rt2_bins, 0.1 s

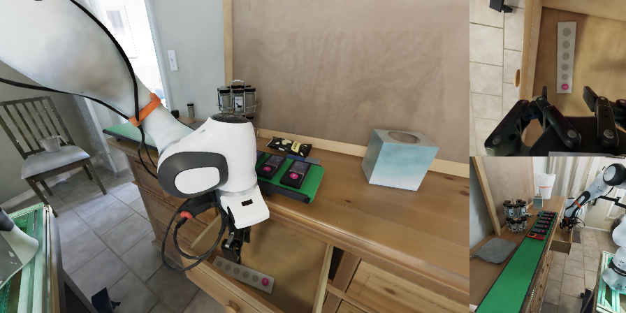R 458 -390 -98, 1 -4 -100, 92 39 -1, 59. Camera 250 -611 335, 59 66 -47, 73 -68 -4

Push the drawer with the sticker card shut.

0 128 128 128 129 127 128 86
